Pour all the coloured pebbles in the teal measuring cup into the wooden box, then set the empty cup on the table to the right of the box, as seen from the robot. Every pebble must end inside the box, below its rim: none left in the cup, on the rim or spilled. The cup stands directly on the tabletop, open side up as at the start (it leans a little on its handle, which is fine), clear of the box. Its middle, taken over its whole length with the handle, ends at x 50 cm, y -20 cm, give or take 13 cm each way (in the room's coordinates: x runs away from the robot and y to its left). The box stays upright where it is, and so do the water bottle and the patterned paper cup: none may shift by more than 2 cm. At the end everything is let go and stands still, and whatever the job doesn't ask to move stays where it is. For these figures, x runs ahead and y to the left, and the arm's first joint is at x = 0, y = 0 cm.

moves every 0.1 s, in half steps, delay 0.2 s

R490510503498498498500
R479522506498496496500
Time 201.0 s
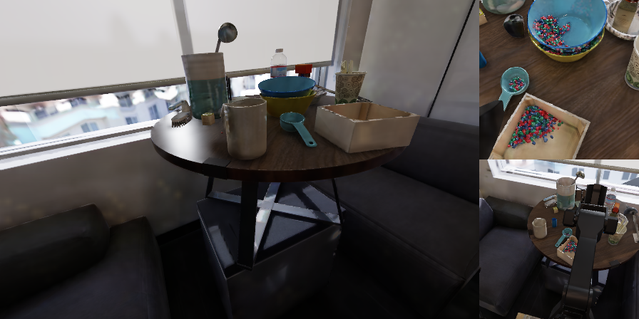C528 R576476355455565561582502557086

R455548514497492490500
R436568520493488485500
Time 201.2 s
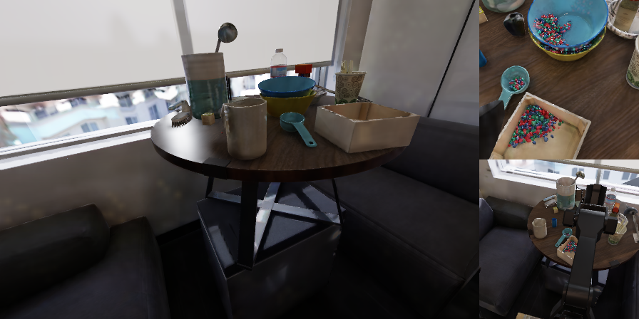C528 R574478355455566560581502559086

R417588524492486481500
R411592526494486481500
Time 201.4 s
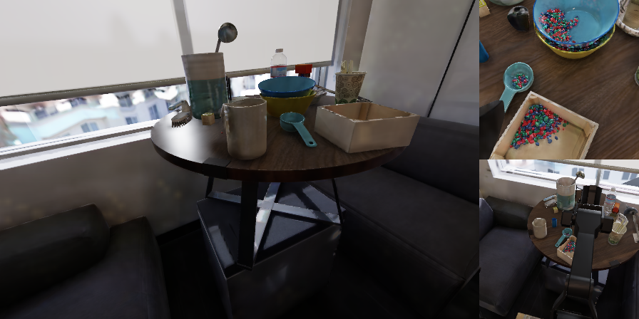C528 R568485357456570557579499561086

R409596528494486479500
R409596528496486480500
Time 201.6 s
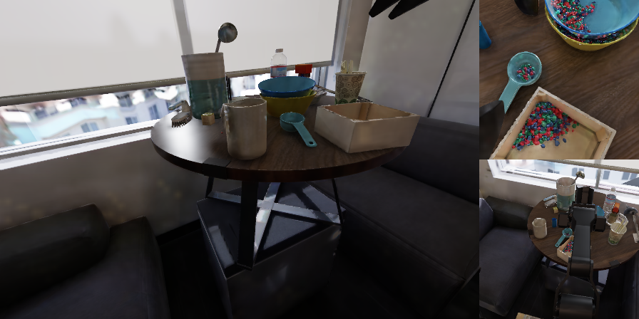C528 R559494359458574552575496566086

R411596528496488480500
R413596528496490480500
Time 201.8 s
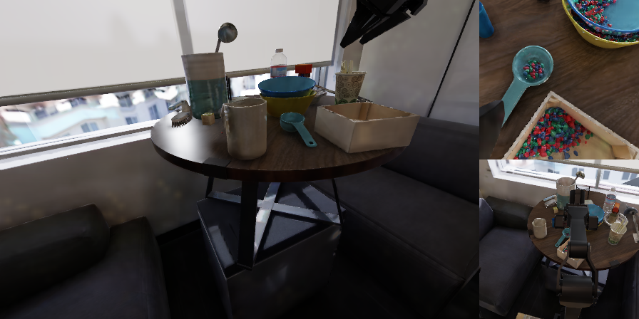C528 R550505362462579548572492569086

R427580525498492482500
R438568518500492484500
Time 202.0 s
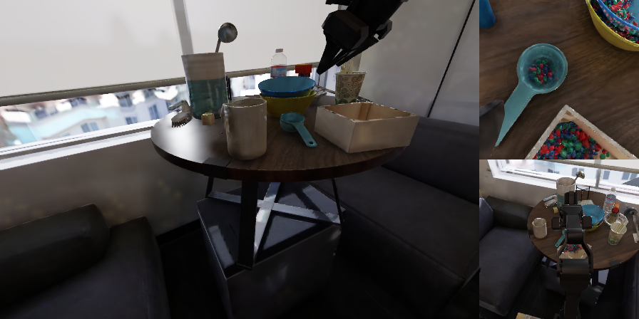C528 R541515365466582545568489572086

R459544512499496490500
R475526510499498494500
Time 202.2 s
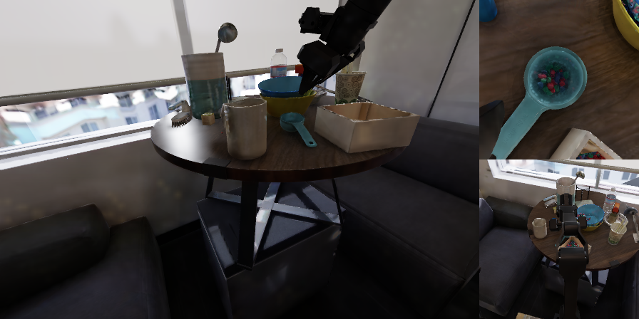C528 R535522366469584544565485574086

R489510505
R498502504
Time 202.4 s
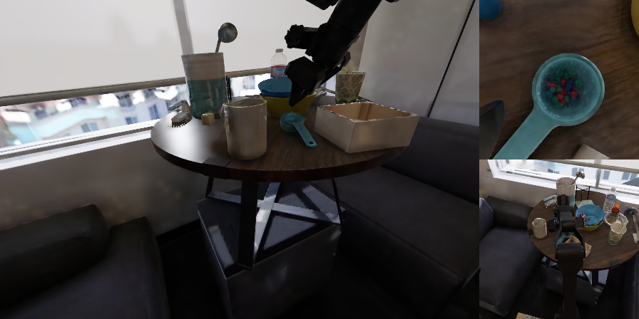C528 R532526367471585543564484575086

hold
hold
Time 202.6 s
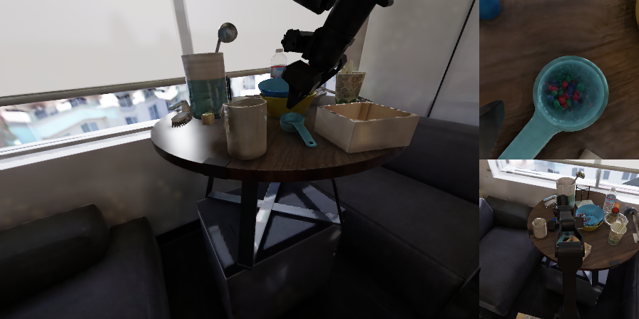C528 R532526367471586543564484575086

R495506506
R495518510
R491538515
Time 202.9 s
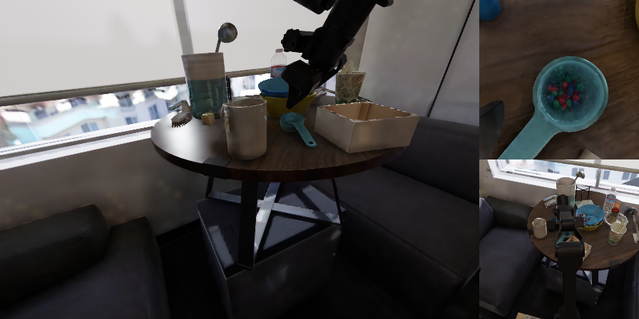C528 R532526368471586543564484575086

R488552519502502500500
R491552515
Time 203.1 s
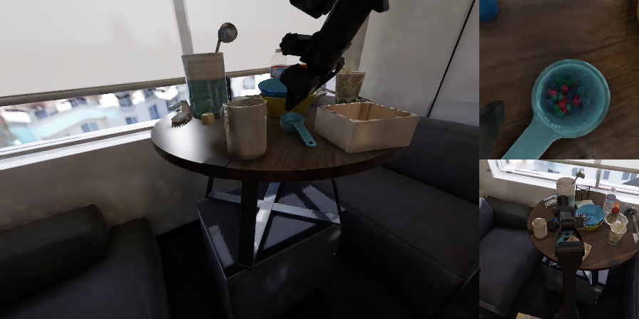C528 R531529369471585543564484575086

R493544511
R495528508
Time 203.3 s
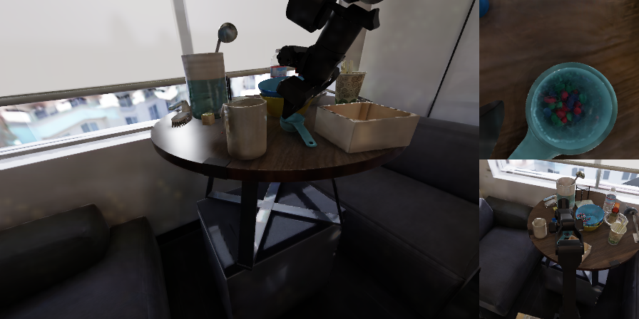C528 R530535371472585544565483574086

R498518504
R500508502
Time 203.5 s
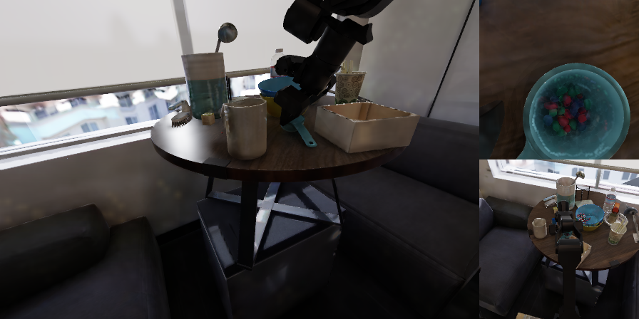C528 R529538372472585544565483574086

R500504500
hold
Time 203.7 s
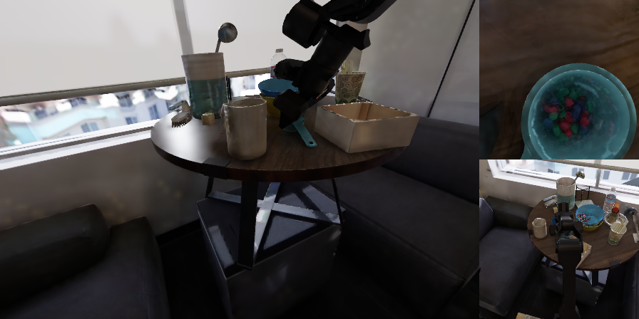C528 R529539372472585544565483574086

hold
hold
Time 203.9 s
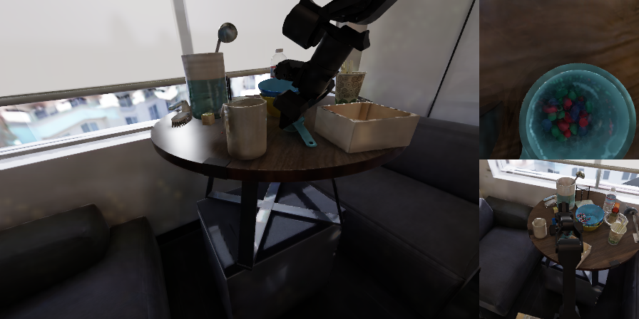C528 R530539372472585544565483574086

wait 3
R500502500500500500460
R500502500500500500460
R500500500500500500471
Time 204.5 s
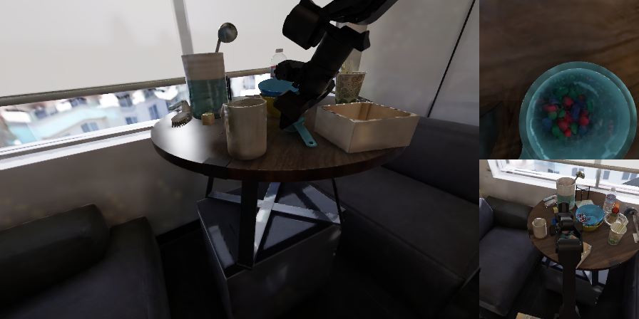C528 R530539372472585544565483574071

R500500500500500500487
R500498500500500500488
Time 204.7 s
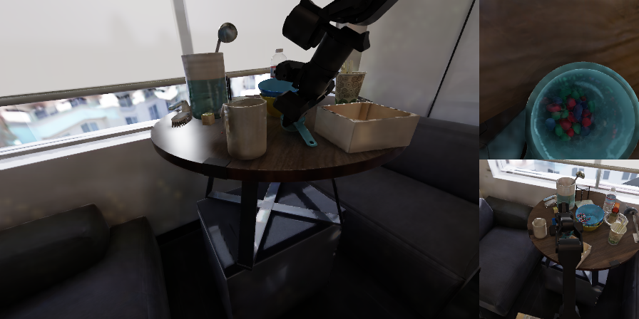C528 R530540372472585544565483574056

R500498500500500502488
R500486502
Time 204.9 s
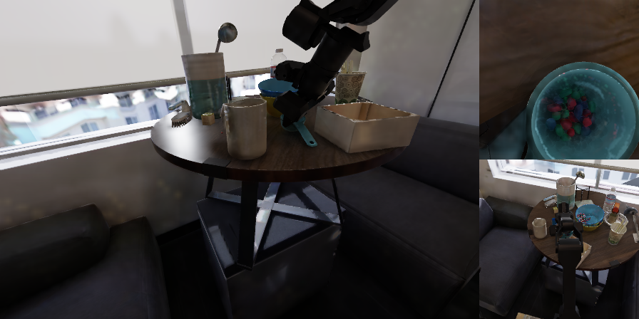C528 R530540372472585544565483574056

R500476500498502502490
R498448500490524517490
R498432500483542531490
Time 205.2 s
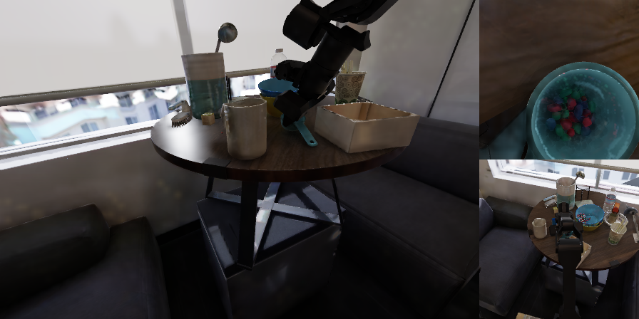C528 R530538372472585544565483574056

R508428497478558546490
R519434490477564554490
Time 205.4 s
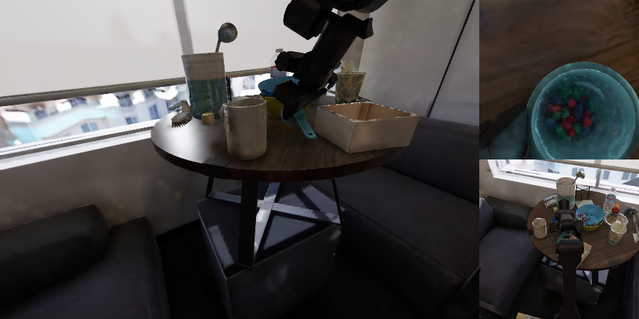C528 R529531372470585543576494564056

R538436477476566560490
R551434471478564562490
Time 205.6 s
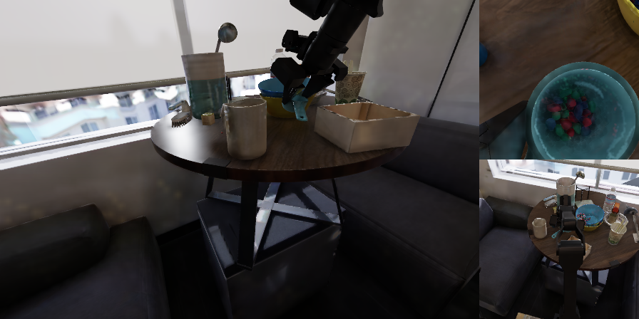C528 R531524371465582544588513545056

R562438466480560566490
R566446464479558568490
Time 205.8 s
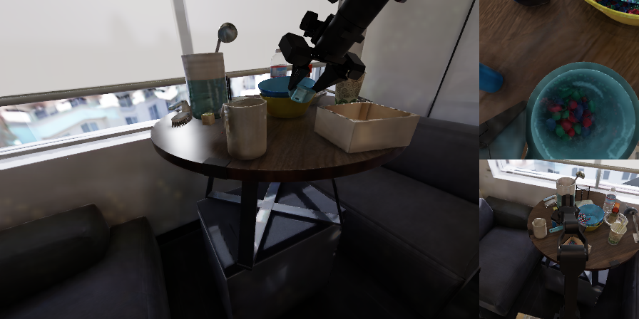C528 R536518368459578548591535522056

R568460464477554568490
R568468464477550568490
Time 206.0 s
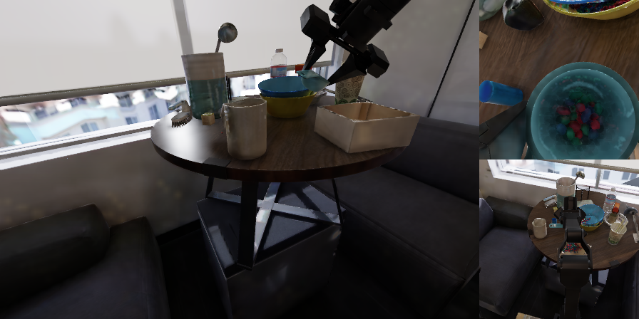C528 R543512365452570552583556501056

R557480469480540560490
R549490474481532550490
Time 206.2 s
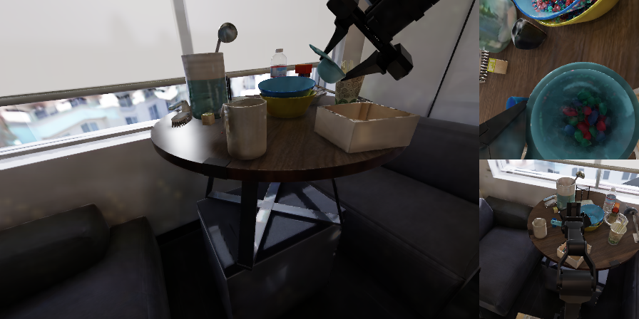C528 R549508361446562557566573482055

R532496481489522533490
R519496488492514521490
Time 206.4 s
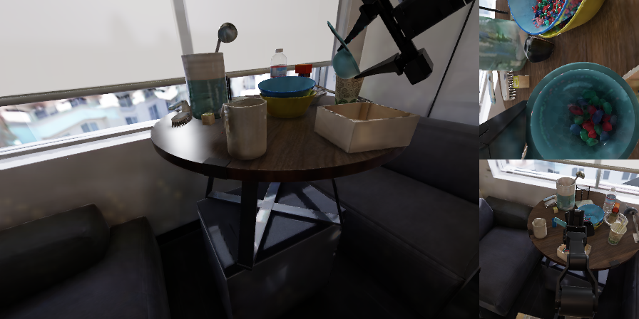C528 R554507359443556560549582470055

R507496495497506510490
hold
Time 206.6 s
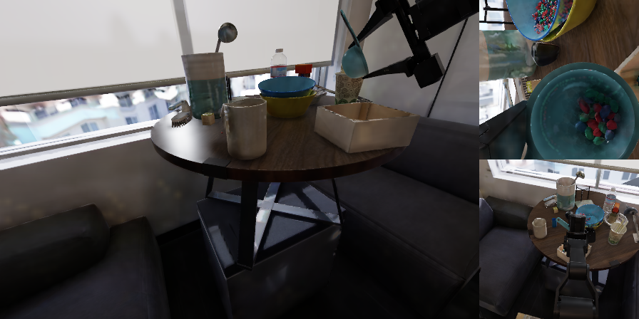C528 R556507357442553562541585466055

hold
hold
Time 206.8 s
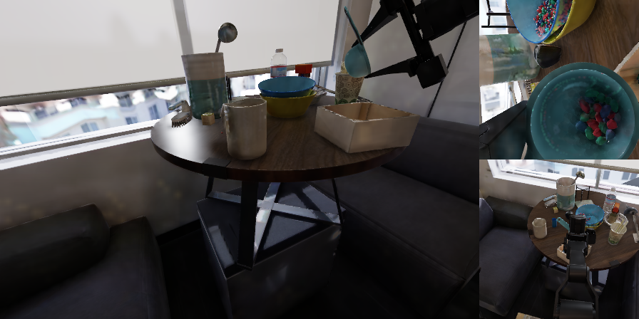C528 R557507357442553562539585464055

hold
hold
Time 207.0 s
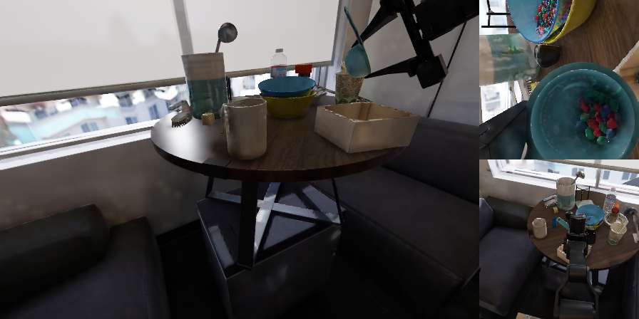C528 R557506357441552562539585465055

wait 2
R500498500497504512490
R500496500496510524490
R500490502489520549490
R500484502485526569490
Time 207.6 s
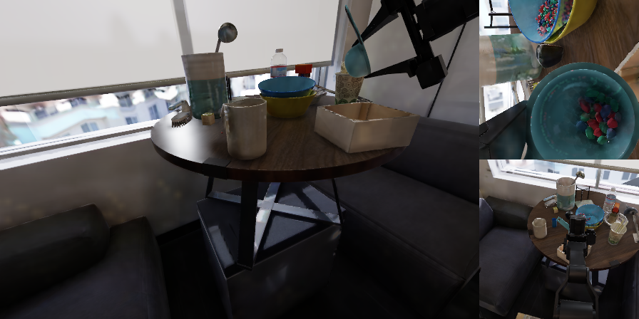C528 R557506357440549563532587463055

R500484500481524575490
R500482500481520573490
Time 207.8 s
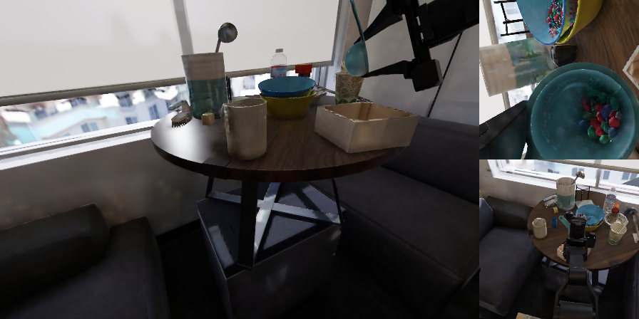C528 R557505358436538567507590456055

R500488500484512559490
R500490502487508549490
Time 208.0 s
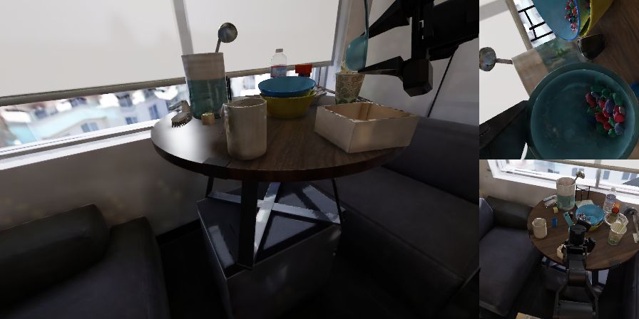C528 R557503358433526570482585451055

R500492500490506543490
R500494500490504539490
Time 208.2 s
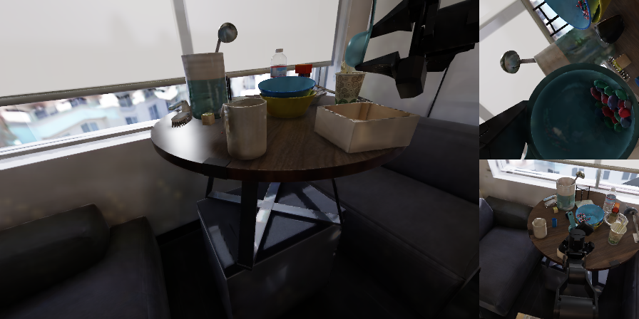C528 R556502358432517571466579449055

R500492500490502539490
R500490500490502539490
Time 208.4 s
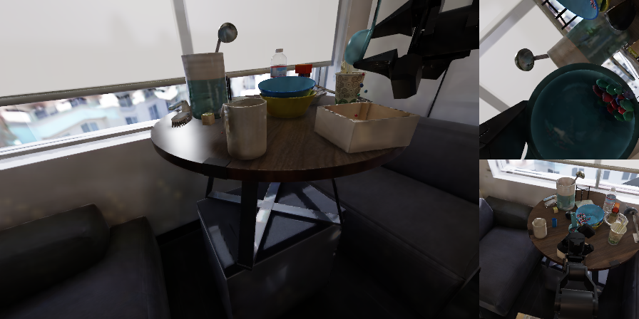C528 R556501358431509572454571446055

R500488500490500539490
R500484502492498539490
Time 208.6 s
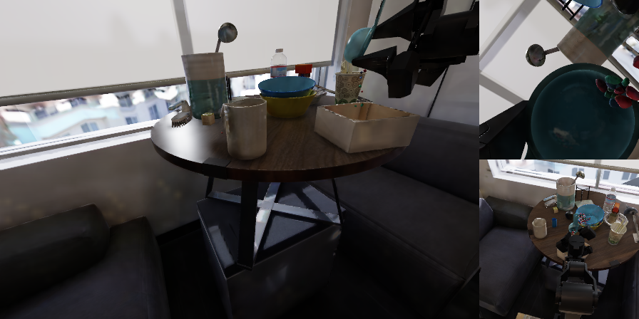C528 R556500358431502572444562445055

R498470504498498538490
R498460504501498536490
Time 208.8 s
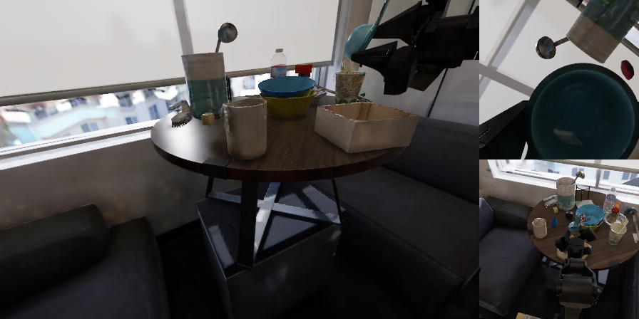C528 R556498358431495572436552443055

R496462502504498526490
R498470504507498515490
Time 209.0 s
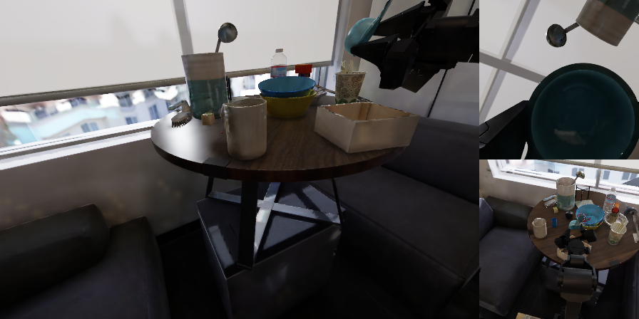C528 R556495358432486572431544443055

R498486502503500506490
R500496502
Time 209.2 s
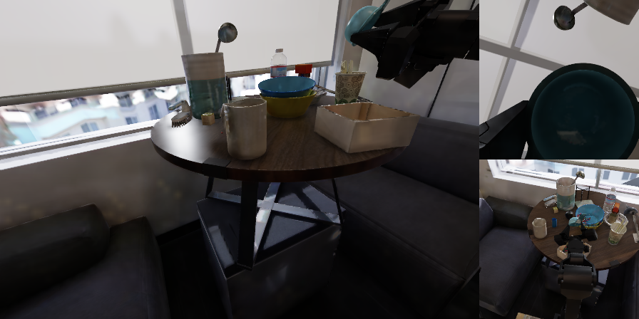C528 R556492359432480571428541443055

hold
hold
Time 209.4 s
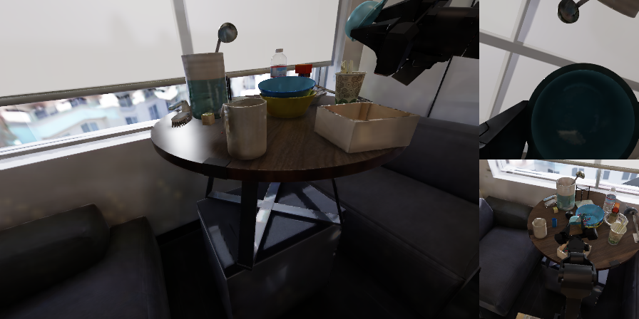C528 R555491359433479571428541443055

hold
hold
